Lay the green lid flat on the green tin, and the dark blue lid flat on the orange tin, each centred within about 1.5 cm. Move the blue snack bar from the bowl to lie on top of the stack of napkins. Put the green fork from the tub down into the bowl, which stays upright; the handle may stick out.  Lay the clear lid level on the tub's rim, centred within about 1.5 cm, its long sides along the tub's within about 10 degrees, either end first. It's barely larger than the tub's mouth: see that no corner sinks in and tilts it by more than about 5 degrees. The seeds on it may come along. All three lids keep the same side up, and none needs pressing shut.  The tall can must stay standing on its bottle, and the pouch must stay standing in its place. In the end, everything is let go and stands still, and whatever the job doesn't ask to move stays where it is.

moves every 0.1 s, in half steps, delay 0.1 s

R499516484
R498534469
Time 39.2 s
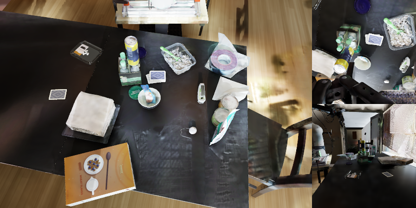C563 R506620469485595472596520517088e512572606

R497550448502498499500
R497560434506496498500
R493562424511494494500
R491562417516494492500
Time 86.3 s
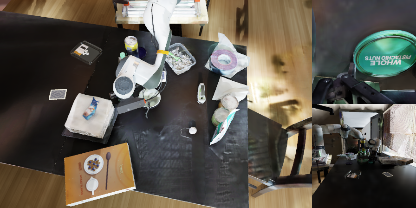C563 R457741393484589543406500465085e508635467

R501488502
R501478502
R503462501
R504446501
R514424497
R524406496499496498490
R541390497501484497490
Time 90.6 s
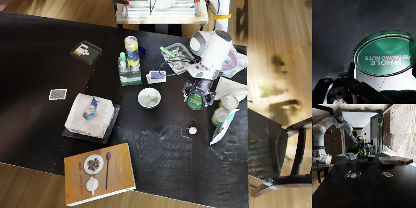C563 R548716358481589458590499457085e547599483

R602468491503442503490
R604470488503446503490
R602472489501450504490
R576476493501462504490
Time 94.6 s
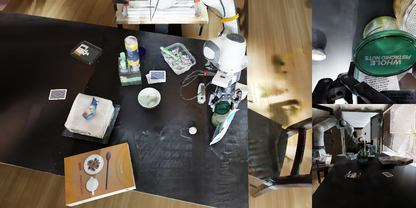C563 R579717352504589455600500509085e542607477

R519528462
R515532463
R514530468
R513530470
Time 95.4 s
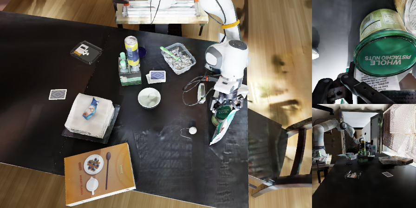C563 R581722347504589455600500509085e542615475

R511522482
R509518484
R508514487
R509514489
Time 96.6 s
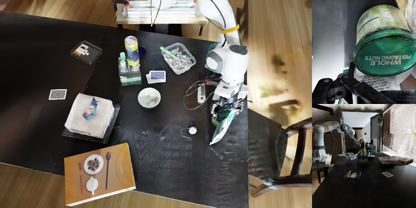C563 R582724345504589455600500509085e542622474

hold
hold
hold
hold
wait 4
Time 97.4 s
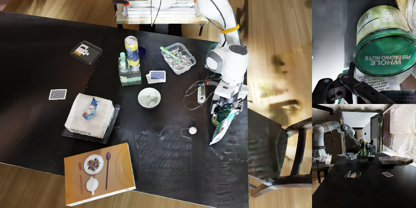C563 R582725345504589455600500509085e542622474

hold
R501496502
R500496500
R500496500
R502496499500500500514
R501496497
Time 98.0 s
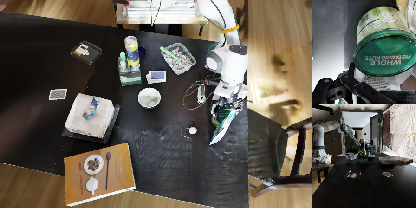C563 R582725345504589455600500509085e542621474

R501490497
R501484496
R501478496
R499474498
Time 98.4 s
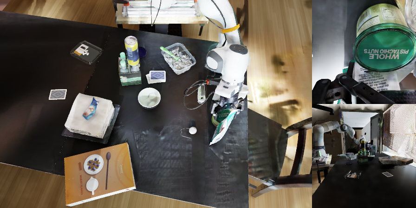C563 R583723344505589454600500509088e542620474

R497470503
R497466510
R496476512
R496486512
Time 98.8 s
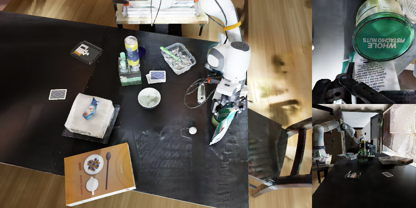C563 R583718344505588453600499509088e542618474

R495498510
R497504510
R496506508
R497504505
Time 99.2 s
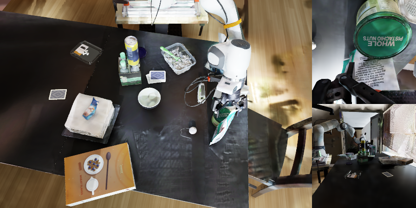C563 R583717345505589454600499509088e542616475

hold
hold
hold
hold
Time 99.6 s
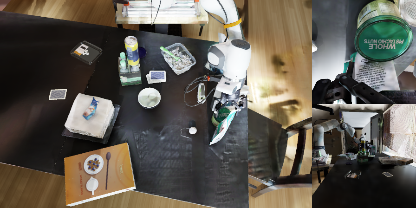C563 R582718345504589455600500509088e542615475

hold
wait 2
R492490515
R484480533
R465476554
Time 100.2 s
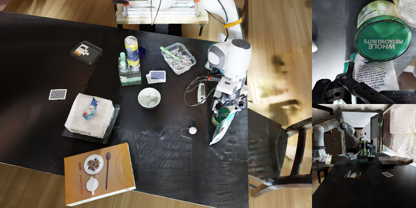C563 R582717346504590456600500509088e541613475

R451474567
R435480577
R426484582
R423490583
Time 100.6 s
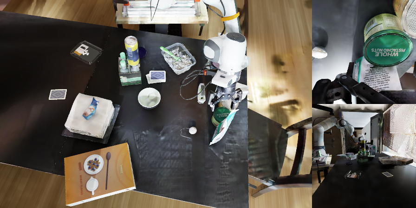C563 R576715355504590456600499508088e540603478

R420492582
R421494579
R422494575
R424494574
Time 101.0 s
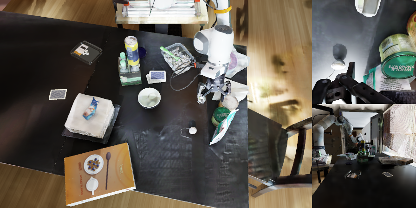C563 R565716365504590456600500508088e537593481

R425492572
R428492573
R429490572
R431488572
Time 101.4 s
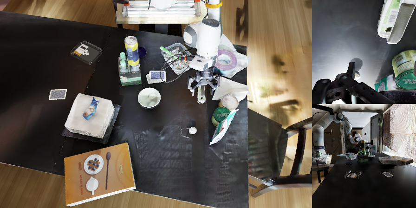C563 R555717376503590457600500508088e533586484

R433488569
R435486569
R436486568
R436484568
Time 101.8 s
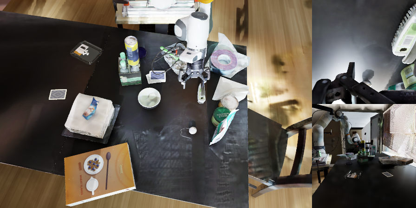C563 R545718387503590457600500508088e530581487

R438482567
R438482567
R440482567496498499500
R440482567496498499500
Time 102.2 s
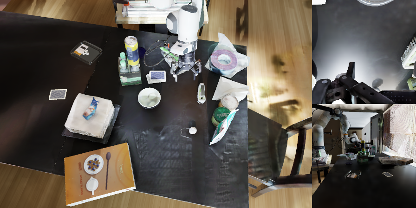C563 R536719398503590457600500508088e526576490

R442480566495496497500
R441480564493496498500
R439480563493498498500
R436480560496498499500
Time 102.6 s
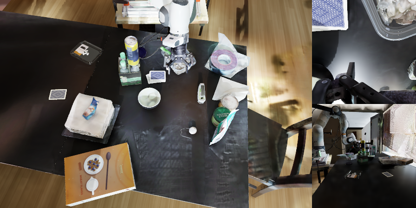C563 R527719410503590457600501508088e523573493

R438482559497498499500
R436480555499498498500
R433480552501498497500
R433480550501498497500
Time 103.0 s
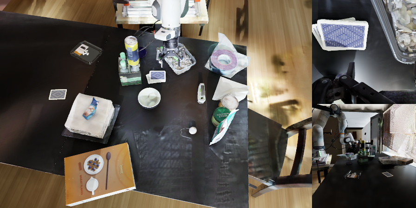C563 R518719421503592460600501508088e518570495

R430480549502498499500
R431482546504498499500
R431484545504498499500
R426486544506498500500
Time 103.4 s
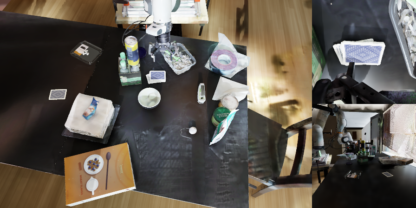C563 R507720431503593464600500509088e510567498

R424486543508498499500
R425488540509500501500
R422488537509500501500
R424490536509502501500
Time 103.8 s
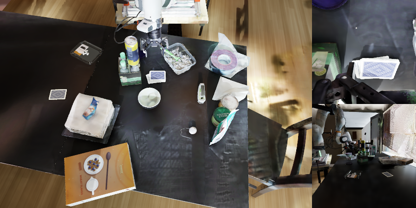C563 R496720440503596471600500510088e500565502

R423494535508502499500
R420500533506504500500
R422504531504504501500
R441502514
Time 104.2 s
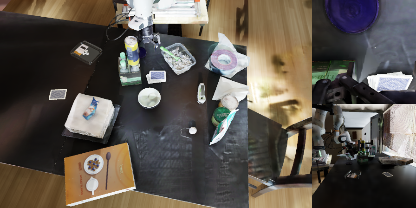C563 R485722448503597476600500510088e491564506

R454510507501502502500
R463516502500500500500
R463522502502498499500e471518489
R463524502
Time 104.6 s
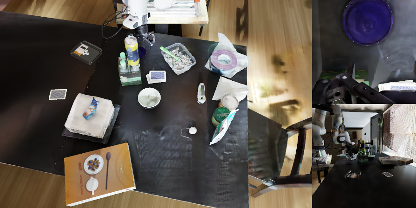C563 R480723452502598479600500509088e487565507

R464526493e476524479
R471526484
R478526478496498501500
R481524475
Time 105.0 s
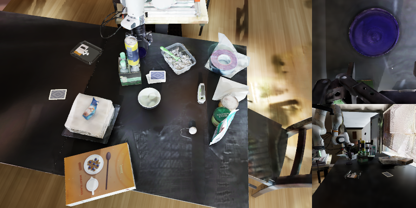C563 R477726456502598481600500509088e485566506

R484524472e495528466
R482524470496500499500
R482522472
R489514474e492522475
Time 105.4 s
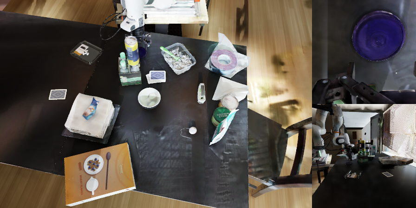C563 R477729456502598482600500510088e485568504

R487508473494502500500
R485506469494502500500
R487504468494502500500e495514485
R489504468493502498500
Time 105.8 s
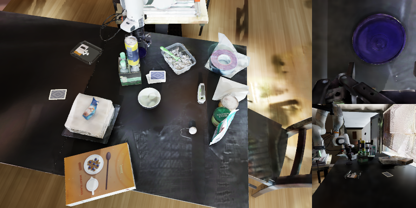C563 R476730456502598482600500510088e485569502

R491504473493502498500
R494506483
R497504492
hold
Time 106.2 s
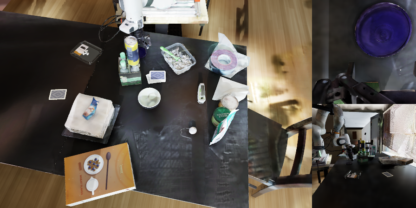C563 R475731452502598479600500509088e484571501

hold
R497496503
R497496503
R499496503
R499496503
R501496502
R501496502
R501496502
R501496502
R501514504
R502532506
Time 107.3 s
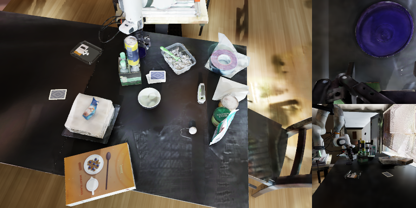C563 R475731452502598479600500509088e484572499

R503548508
R508558506
R508552504
R504546499
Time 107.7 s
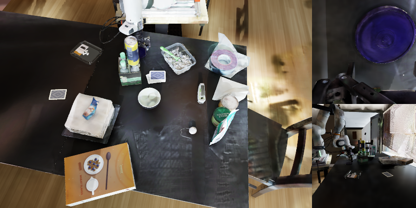C563 R476735454503598479600499508088e485575496

R498540494
R496530493
R496524493
R496518499
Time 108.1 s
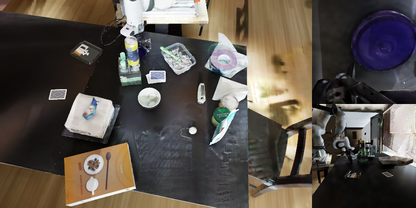C563 R476738454503598479600498508088e486578492

R495514504
R494514508
R498514513
R499516511
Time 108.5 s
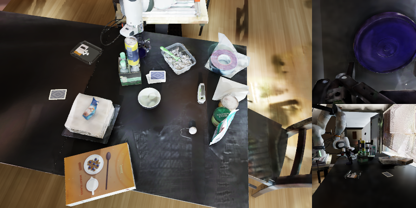C563 R475739455503598478600499508088e486579491

R503516508
R504516505
R503516503e501510491
R503518503e501510491
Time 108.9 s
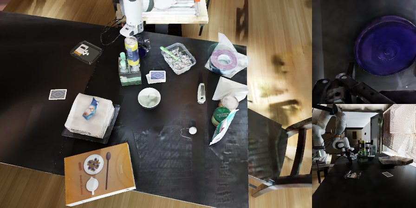C563 R474740455503598478600499508088e486579491

R505518503
R506518504
R504516505
R504514505
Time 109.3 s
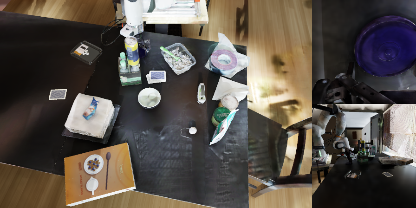C563 R474740455502598478600500508088e486580490

R505512503
R505512503
R505510503
R503508501
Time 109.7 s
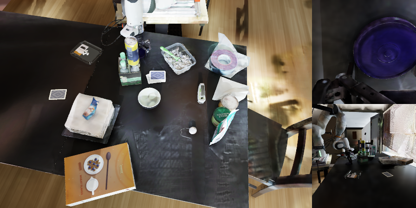C563 R475741455502598479600500509088e486580490

R500504500
hold
R500498500
R501494502
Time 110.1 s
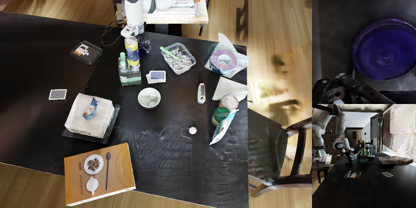C563 R475742456502598479600500509088e485581490

R501494502
R501494502
R501494502
R501494502
R501494502503500501460
R501494502503500501460
R500500500500500500460
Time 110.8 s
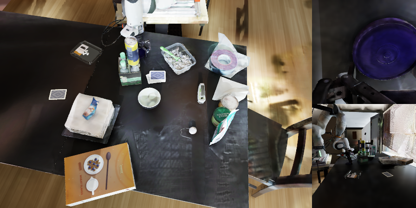C563 R474741455502598478600500509084e485581490

R500500500500500500460
R499500498500500500460
R499500498500500500460
hold
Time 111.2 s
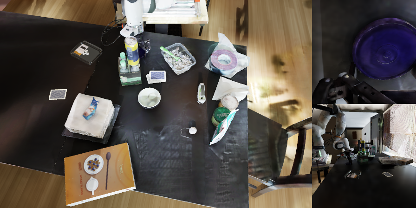C563 R475741455502598478600500509084e485580491

R499488498
R501478497
R504462494
R506448494
R516434490
R523422488
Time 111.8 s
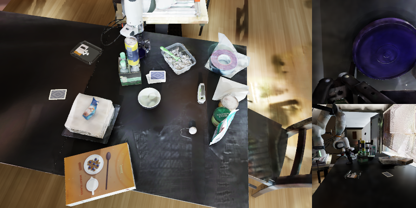C563 R475738453503597477600499509084e485577494

R537418479
R547416471
R555422464
R559430461
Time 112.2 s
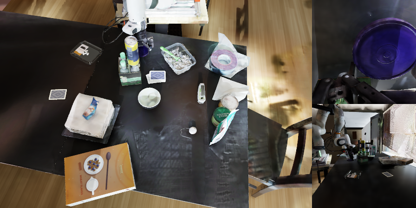C563 R482728448504597477599499510084e487570501

R560440459
R560448459
R561456454503504503490
R558462447501506504490
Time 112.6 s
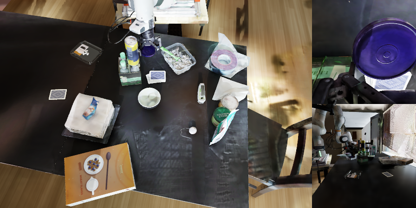C563 R493721441504597478599498511084e490565506

R559466442501510504490
R559470438501512504490
R565472436504516505490
R568474433504518505490
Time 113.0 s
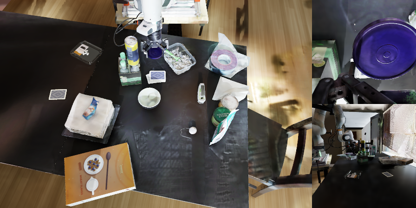C563 R502717433504597477600498508084e494563506

R572474431504520505490
R572476431501522504490
R570482432501524504490
R569486430501524504490
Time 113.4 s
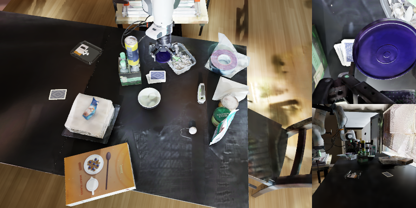C563 R513714424502597477600498500084e500564504

R567494429503526503490
R566502427503528503490
R565510425503530503490
R567514424503532503490
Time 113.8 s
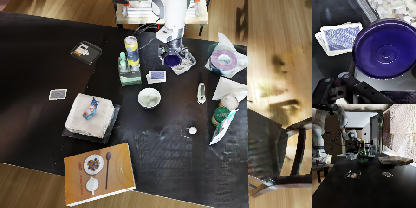C563 R524712415499597478599499489084e506565501

R569516424503532503490
R569516424503532503490
R569514424503532503490
R569514424503532503490
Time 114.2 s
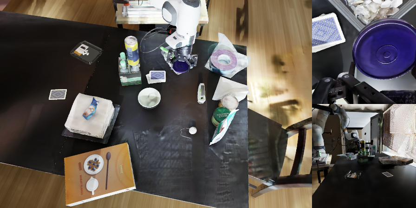C563 R534712406496598479597499476084e512569496

R571512423501530504490
R571510423501528504490
R572508425501526504490
R572506427501526504490
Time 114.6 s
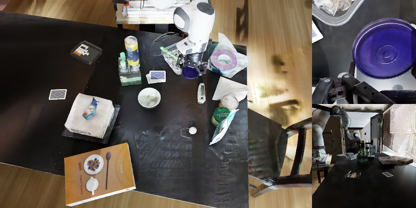C563 R545712396494598480593498464084e517573491

R574506426501524504490
R574504426501522504490
R577504428501520504490
R577502428501520504490
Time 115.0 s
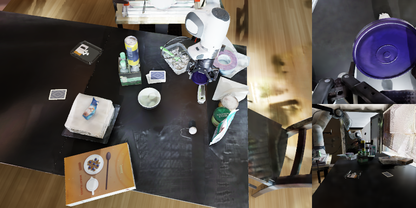C563 R556710388493598481590498456084e522579487

R577502428501516504490
R577502429502512506490
R579502429502508506490
R582504430499506504490
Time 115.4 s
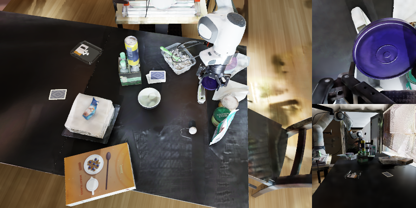C563 R567708379492598482588499453084e528586483

R584506429499506504490
R583510432501506504490
R562514447501506504490
R558518453501506504490
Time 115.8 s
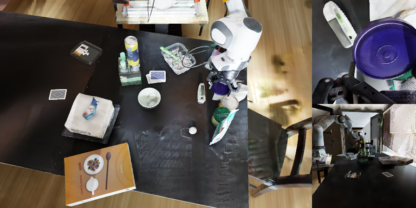C563 R577707371491598482588499453084e533594479

R551520457501506504490
R550520460501506504490
R547518465
R541524471
